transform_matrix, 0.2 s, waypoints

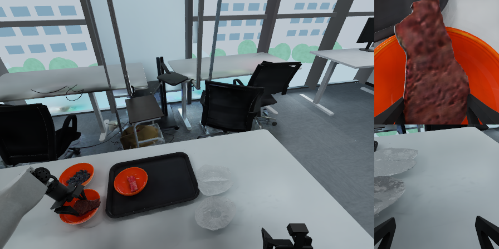R 441 -235 139, 92 1 -38, 0 -100 -3, 89. L 583 504 45, -5 -50 -86, -99 12 -2, 60. Base. Camera 154 58 775, 81 0 -58, 0 -100 0
right matrix: 0.384 0.003 0.923 0.441 -0.024 -1.000 0.013 -0.235 0.923 -0.027 -0.384 0.139; gripper: 0.089
left matrix: -0.111 -0.993 -0.046 0.583 -0.856 0.119 -0.503 0.504 0.505 -0.017 -0.863 0.045; gripper: 0.060
base: 0.000 0.000 0.000

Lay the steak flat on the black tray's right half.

right matrix: 0.382 0.002 0.924 0.441 -0.024 -1.000 0.012 -0.235 0.924 -0.026 -0.382 0.139
left matrix: -0.099 -0.994 -0.055 0.581 -0.858 0.114 -0.501 0.503 0.504 -0.003 -0.863 0.049; gripper: 0.053
